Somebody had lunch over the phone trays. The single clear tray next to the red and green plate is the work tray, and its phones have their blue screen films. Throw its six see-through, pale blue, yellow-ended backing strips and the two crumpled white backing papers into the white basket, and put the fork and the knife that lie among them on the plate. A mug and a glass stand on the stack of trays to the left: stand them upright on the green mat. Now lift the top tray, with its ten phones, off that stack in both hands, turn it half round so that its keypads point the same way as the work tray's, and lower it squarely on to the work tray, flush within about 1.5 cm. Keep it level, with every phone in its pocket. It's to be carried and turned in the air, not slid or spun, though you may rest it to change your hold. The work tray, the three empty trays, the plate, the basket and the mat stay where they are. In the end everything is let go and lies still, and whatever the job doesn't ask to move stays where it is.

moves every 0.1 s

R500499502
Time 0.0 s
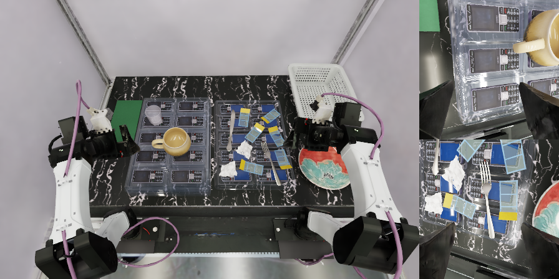C560 R574671345467576556594533511084 L425670342527571565595468496084

R500497507499501499500
R500494515498502498500
R500490526497503497500
R498484537497503496500
R496483546496504495500
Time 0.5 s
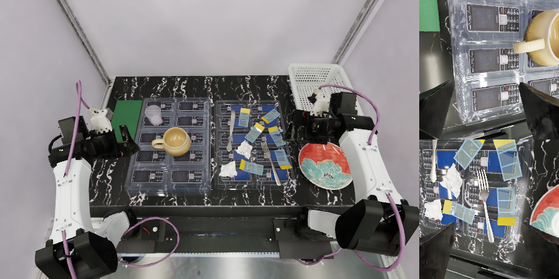C560 R575669353470579553595531507084 L425670342527571565595468496084

R493486552495506494500
R489490556495507492500
R485495559495508491500
R481499562495509490500
R477504564496511490500
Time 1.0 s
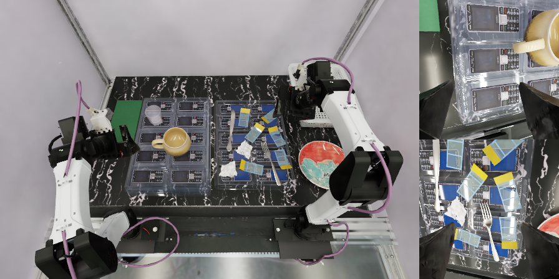C560 R568668377480585548597522500084 L425670342527571565595468496084

R472511563497511489500
R468516559498512489500
R465520553499511489500
R464522548501511489500
R465524541502511490500
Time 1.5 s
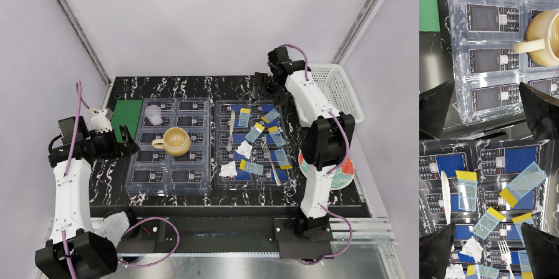C560 R553677399494588547599511491084 L425670342527571565595468496084

R467524535502510490500
R470522529503510491500
R475518523503509492500
R482514515503507493500
R490506509503506495500
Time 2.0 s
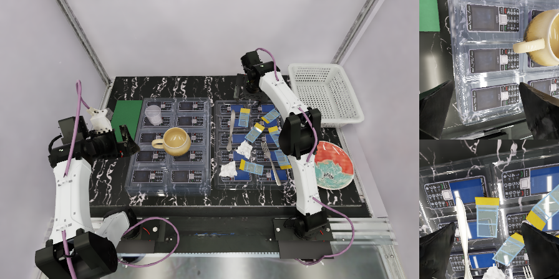C560 R541688409505588547599503484084 L425670342527571565595468496084

R497499505503504496500
R500495504503503497500
R501494504503502498500
R500495503503502498500
R500496503502501498500
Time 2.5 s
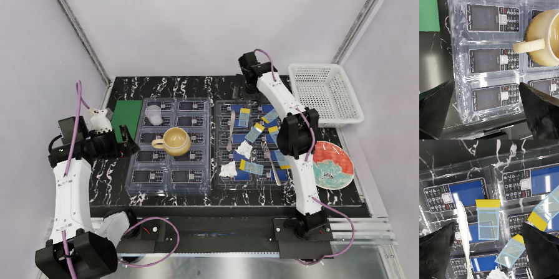C560 R541688409507587548598502482084 L425670342527571565595468496084

R500496503502501498500
R499496502
R498497501
hold
hold
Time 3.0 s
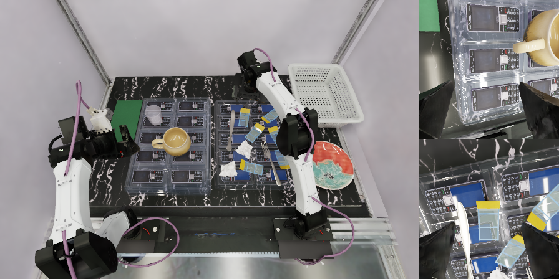C560 R540687410509586550598501481084 L425670342527571565595468496084

hold
hold
R501502500
R501513503500500500495
R500523505500500500495
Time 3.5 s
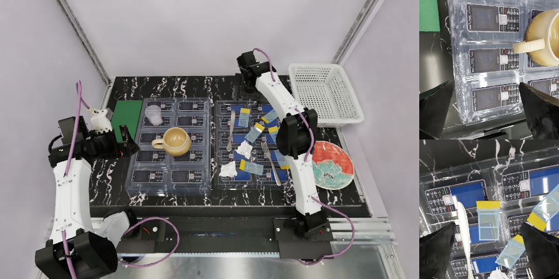C560 R540688410509586549598500481082 L425670342527571565595468496084

R500536507500499500492
R500545508500499500492
R500544508501499500492
R500539509502499501492
R500528509503499501493
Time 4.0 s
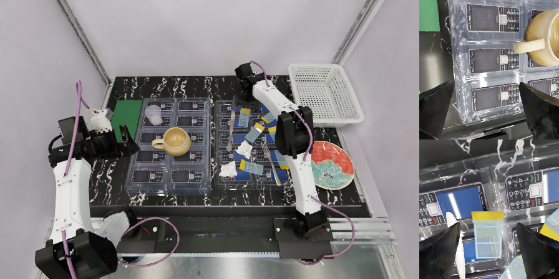C560 R540702410510588547598499481069 L425670342527571565595468496084

R500521509503499502495
R500513507503499501500
R501509505
R501507502
R502506502
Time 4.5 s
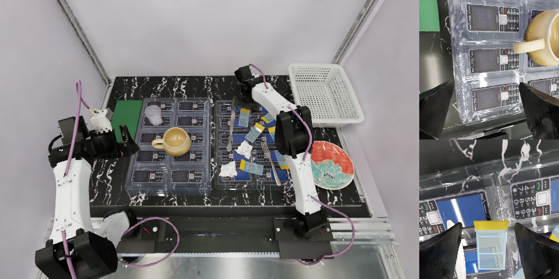C560 R540705412509587549598500481066 L425670342527571565595468496084

R502507501500499500495
R503507500500499500495
R502506500500499500492
R502504499499499500492
R499499501500499500492
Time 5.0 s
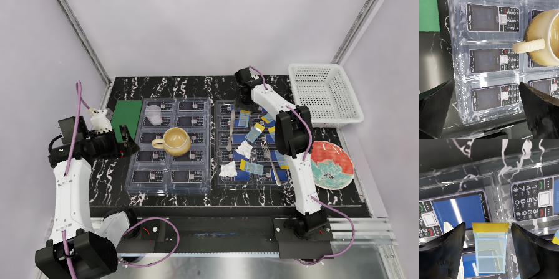C560 R540707412509587549598500482056 L425670342527571565595468496084

R499498502501499501492
R499498501501499501492
R499498501500499501492
R500499500500500501492
R500499499499500501492
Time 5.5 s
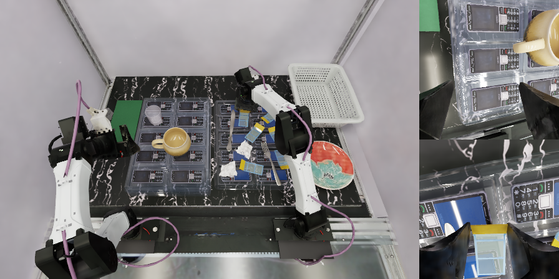C560 R540707412509586550598500483044 L425670342527571565595468496084

R500499499499500501492
R500499499499500501492
R500499499499500501495
R500499499499500501506
R500488500502500501500
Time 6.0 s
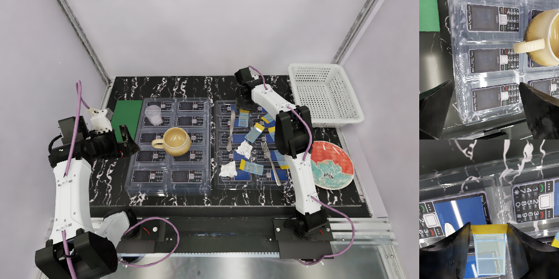C560 R540707412509586550599500483044 L425670342527571565595468496084

R500477501504500501500
R500458501504500501500
R500438501504500502500
R500425501505500502500
R501421501506501501500
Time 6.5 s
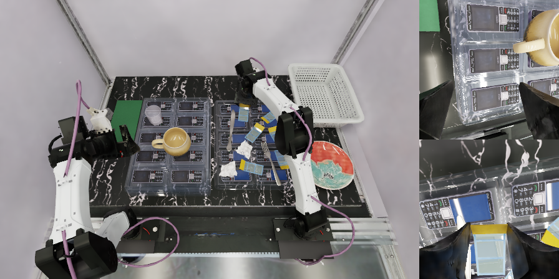C560 R538698413507586551599502483044 L425670342527571565595468496084

R504445495
R506466491
R506484491
R505488492
R504486496
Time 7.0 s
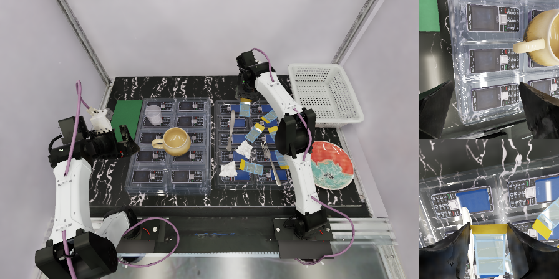C560 R539688413507586551599502483044 L425670342527571565595468496084

R503485499
R503485499
R502485500503501500500
R502486501503501500500
R502490501
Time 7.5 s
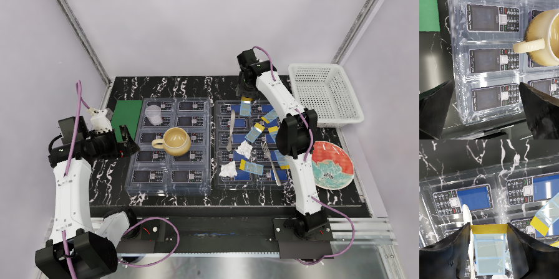C560 R539685412506585552599503483044 L425670342527571565595468496084

R502496501
hold
R500502501
R500502501
R500502501
R499502501
R499502502
R499502502
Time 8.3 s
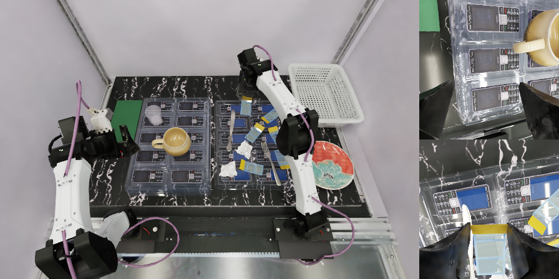C560 R540683412507584553599502483044 L425670342527571565595468496084

R500502501
R500504500
R500506500
R500505500
R512500502501500499500
R524495503503500498500
R537490505505500498500
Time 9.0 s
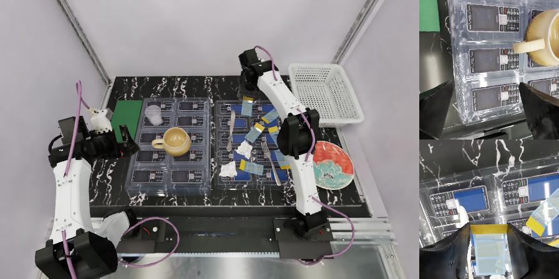C560 R543686412509585552598501482044 L425670342527571565595468496084

R544478508508500497500
R544464513512499498500
R541459515514498498500
R539463512513497498500
R539469511512496497500
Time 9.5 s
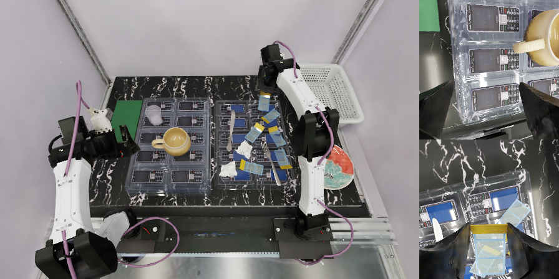C560 R561678414513580558598500478044 L425670342527571565595468496084

R539474510511496497500
R539475511511496497500
R538475511511495497500
R537475512511495498500
R537476511511494498500
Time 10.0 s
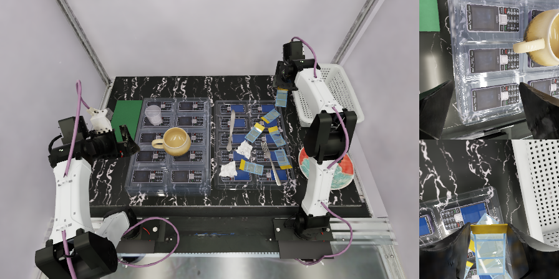C560 R579673417518575564597497476044 L425670342527571565595468496084

R538478511510494498500
R538481511510494497500
R538482511509494497500
R537485511509494497500
R537485511509493497500
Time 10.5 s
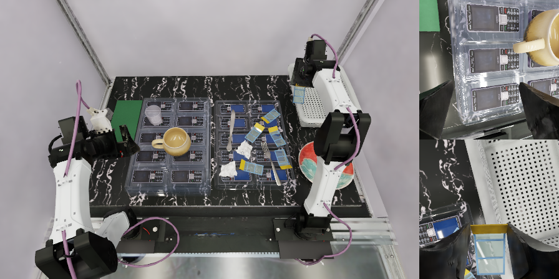C560 R597671419522570568597494475044 L425670342527571565595468496084

R538486511509493497500
R538487511509493496500
R538488512509493496500
R538490513509493496500
R537496514509493496500
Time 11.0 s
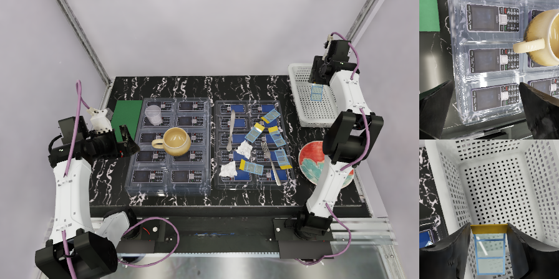C560 R615668420524564573596492475044 L425670342527571565595468496084

R537502515509493496500
R534514516506493497500
R530528516503493498500
R521544515498493500500
R514553514494493502500
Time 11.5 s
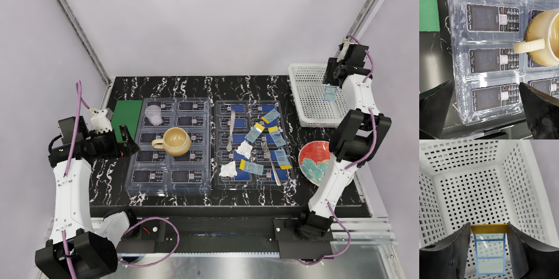C560 R630673422526561575596490475044 L425670342527571565595468496084

R505554513493493503500
R500547512494494503500
R497533509496494503500
R496526508497495503500
R496522508498495502500
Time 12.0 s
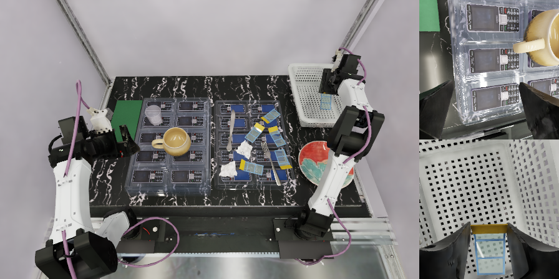C560 R631687424523568569597490477044 L425670342527571565595468496084

R496523507498495502500
R496526505497495503500
R496524505497495503500
R496521506498495502500
R496517505499495502500
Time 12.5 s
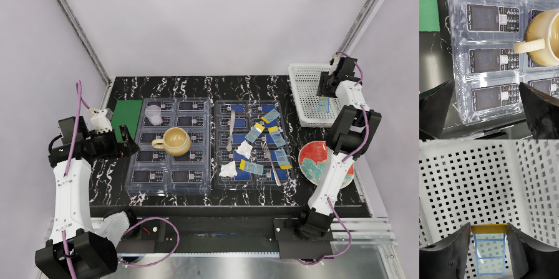C560 R631693424522571567597491478044 L425670342527571565595468496084

R496516505499496502500
R496516505499496502500
R496519505498496502500
R496517505499496502500
R496514505499496502520
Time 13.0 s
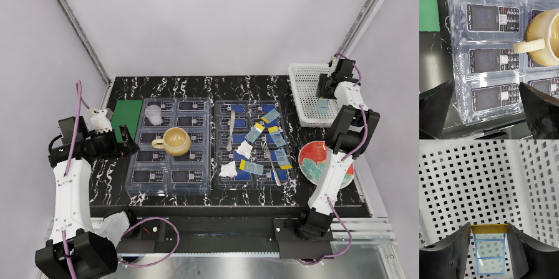C560 R631696424522572566597491478045 L425670342527571565595468496084

R496510505500496502520
R496508505500496502516
R496509504500496502500
R496510504500496502500
R496510503499496502500
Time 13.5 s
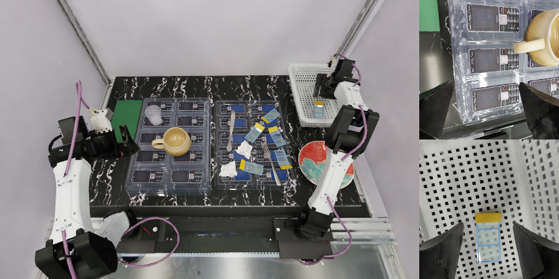C560 R631697424520573566597492479063 L425670342527571565595468496084

R497507503500497501500
R499502502
R500498501
R501496501
R501497501
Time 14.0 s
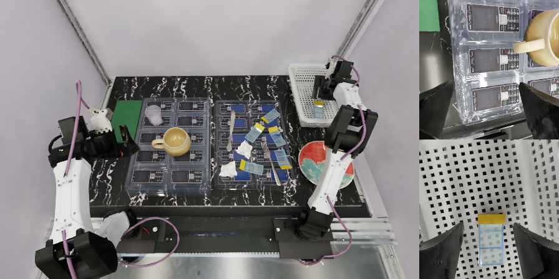C560 R630700425517573566598493482063 L425670342527571565595468496084

R501496501
R501496501
R501497500
R501497500
R501498500
hold
R500499499
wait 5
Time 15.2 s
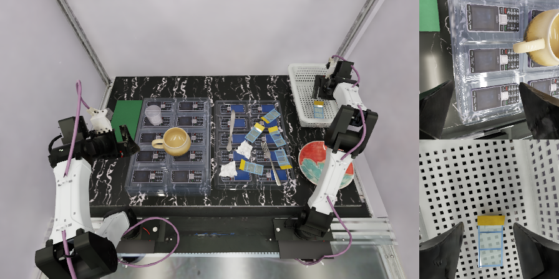C560 R630699425518573566598493482063 L425670342527571565595468496084

R500498499
R500497499
R500497500
R500497500
R500496500
R500496500
R500483501503500499500
R501469502505500498500
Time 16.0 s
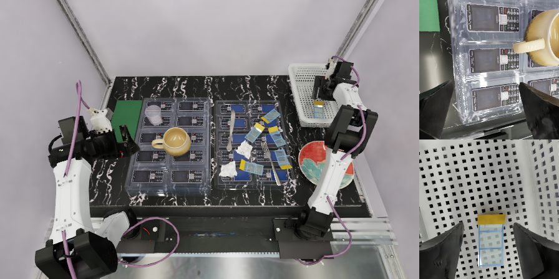C560 R630699425518573566598493482063 L425670342527571565595468496084

R501449503509500497500
R501433503512500496500
R497429500513500496500
R492433497513500496500
R480455491506505500500
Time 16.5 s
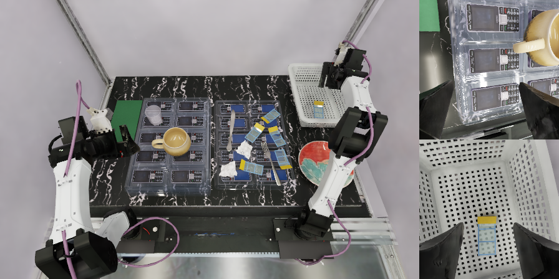C560 R630678425521563575598491481063 L425670342527571565595468496084

R468476488500509504500
R460494487495513507500
R450509483491514509500
R448514479489515510500
R452513476489516509500
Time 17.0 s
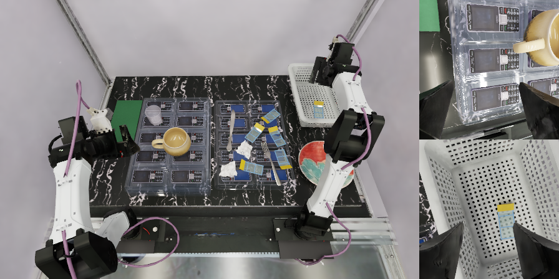C560 R616671421526565572595496469063 L425670342527571565595468496084

R457508475490517509500
R459506474491518508500
R458507474490518508500
R457508474490518508500
R456509474490518508500
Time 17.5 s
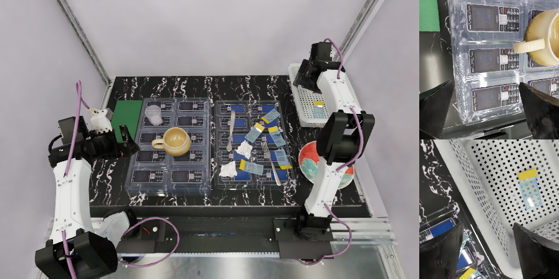C560 R599673414530574560589502454063 L425670342527571565595468496084

R457507475491518508500
R459507477491519508500
R460510477491519507500
R460515477489518507500
R460525476486517507500
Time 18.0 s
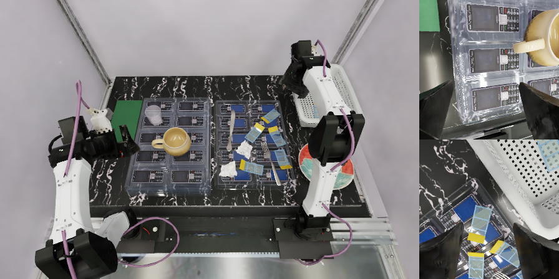C560 R583671408530580551579509440063 L425670342527571565595468496084

R460533475483515507500
R463540476482515506500
R474538478483512503500
R478535480484510503500
R480530482486509502500
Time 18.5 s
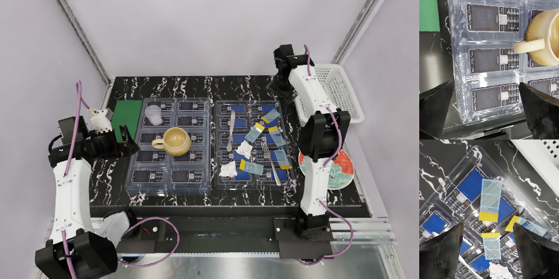C560 R572678403528588538570508429063 L425670342527571565595468496084

R481528484488508502500
R479528484488507502500
R480528485488505502500
R483527487488504502500
R485526488489503502500
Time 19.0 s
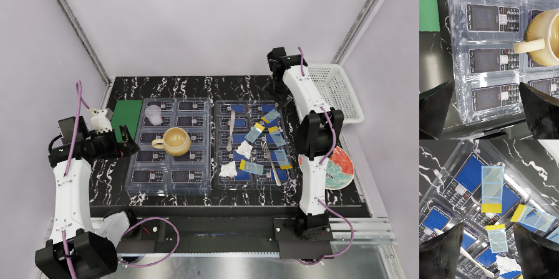C560 R567681400528591532565507424063 L425670342527571565595468496084

R486525488489503502500
R485524487490503501500
R484524488490502501500
R486523488490502501500
R489522489490501500500
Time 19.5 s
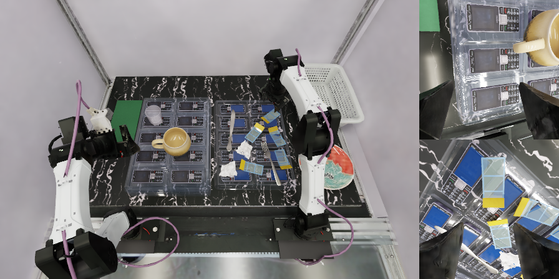C560 R564683399526592529563506422063 L425670342527571565595468496084

R492521490491501500500
R493519491492500499500
R493519491492500499500
R493519491492500499500
R494517492492500499500
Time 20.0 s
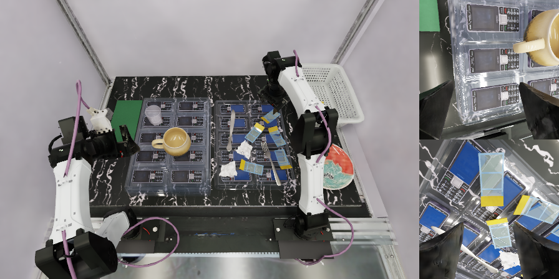C560 R563686398526593525562503422063 L425670342527571565595468496084

R496512494495500499500
R499504497
R501497498
R501496499
R501496499
R501497500
R501497500
R501497500
R501497500
R501497500
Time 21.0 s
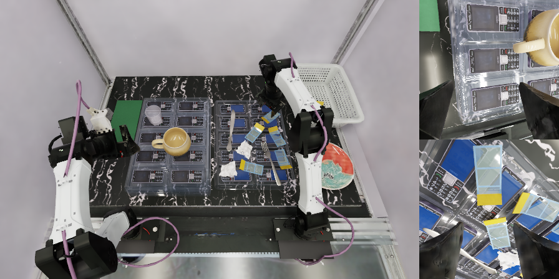C560 R562689397527594521562500422063 L425670342527571565595468496084

R501497500
R501496500
R501496501
R501495502
R501495502
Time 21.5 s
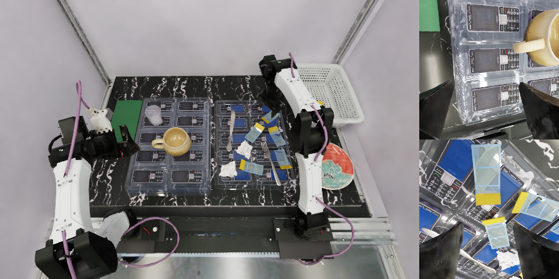C560 R562689396527594520562499422063 L425670342527571565595468496084

R501496502
R501498502
R501511502
R502523503500499500500
R503535503
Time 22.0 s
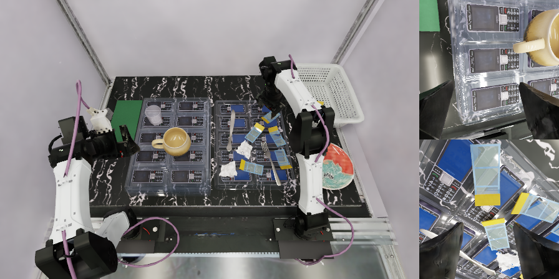C560 R562691396527594520562499422063 L425670342527571565595468496084

R503540506
R501536508
R500531510503498501500
R500524510503498501500
R500521508503498501500
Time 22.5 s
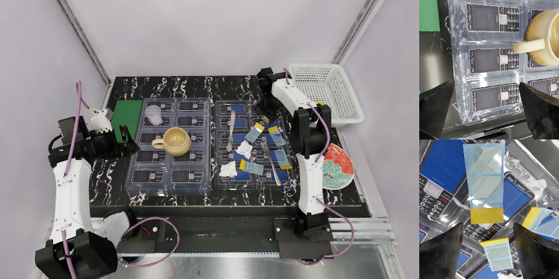C560 R562703396527594521562499422063 L425670342527571565595468496084

R501515506
R501511504
R501505503
R501504502
R502505500499498500495
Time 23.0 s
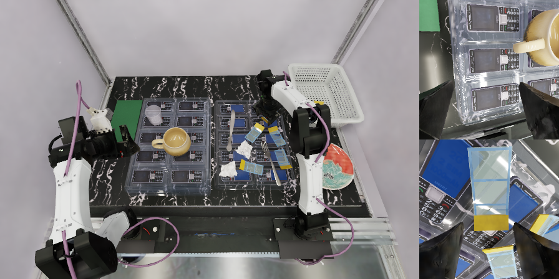C560 R562706397526594523563501422062 L425670342527571565595468496084

R502504500498499500495
R502504499498499500492
R501503499498500500492
R501503499498500500492
R501503499499500500492
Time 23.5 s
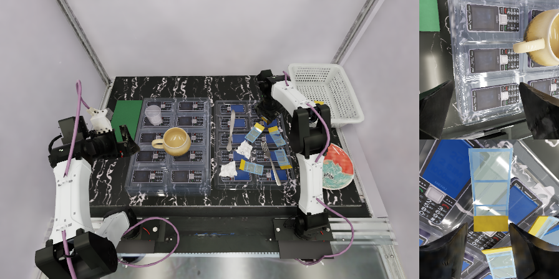C560 R562706397526594523564501423050 L425670342527571565595468496084

R501503499499500500492
R500503499499500500492
R500503499499500500492
R499503499499500500492
R499503499499500500495
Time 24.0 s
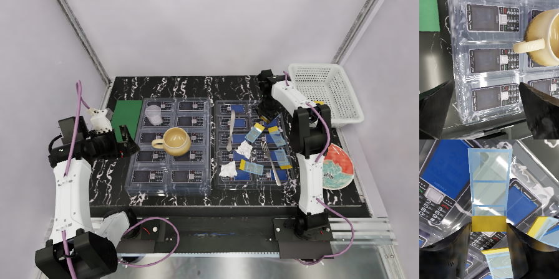C560 R562706397526594523564501423043 L425670342527571565595468496084

R499503499499500500495
R499492501501500501506
R499481502504500501500
R499462502505500501500
R500444503505501501500
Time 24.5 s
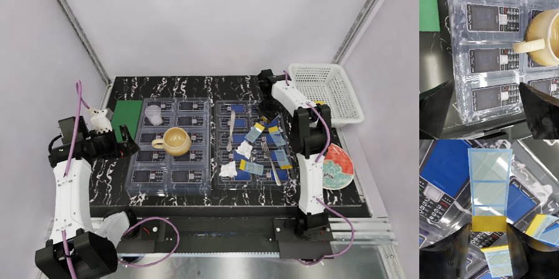C560 R562704397526594522564501423043 L425670342527571565595468496084

R500431502506501501500
R501427500506501501500
R502449493
R503467490
R503480491
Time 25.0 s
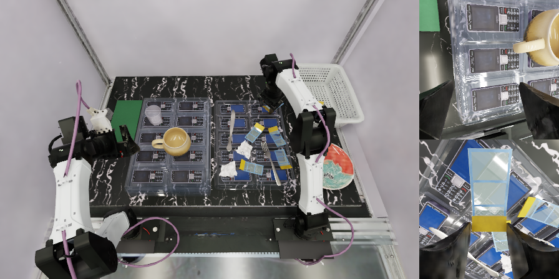C560 R562688399525593525564504423043 L425670342527571565595468496084

R502484494
R501483498
R501483500504501500500
R500485501504500500500
R500491502
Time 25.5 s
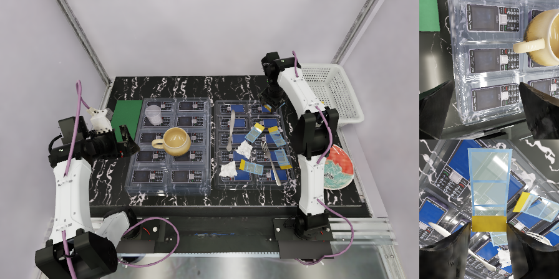C560 R562684397525593526564505423043 L425670342527571565595468496084

R500498502
R500503502
R500504502
R500504502
R500504502
R500504502
R500504502
R500504502
R500504502
R500504502
R511498505502499498500
R522492509504497497500
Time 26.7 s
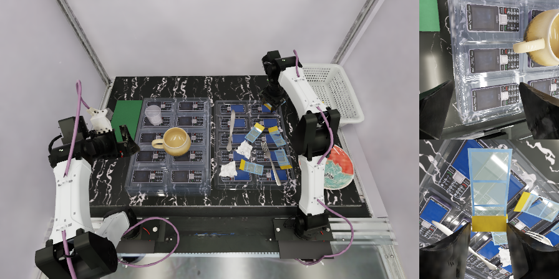C560 R562683398525593528564506423043 L425670342527571565595468496084

R534488512506494495500
R543483513508492493500
R546480512509491492500
R544475512510490492500
R542473514511488493500
